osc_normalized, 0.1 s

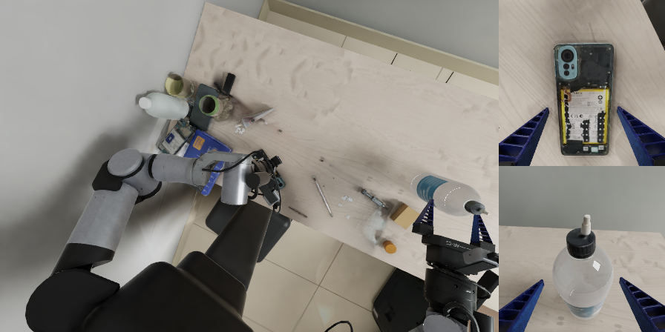R 536 -388 159, 85 30 -42, 33 -94 -1, 103. L 295 63 19, -8 -21 -97, -93 36 -1, 94. Camera 483 57 789, -26 8 -96, 54 -81 -21

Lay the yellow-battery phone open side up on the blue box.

[-0.140, 0.013, 0.045, -0.017, 0.028, 0.028, -0.89, -0.002, 0.005, -0.002, 0.005, -0.004, 0.005, -0.45]
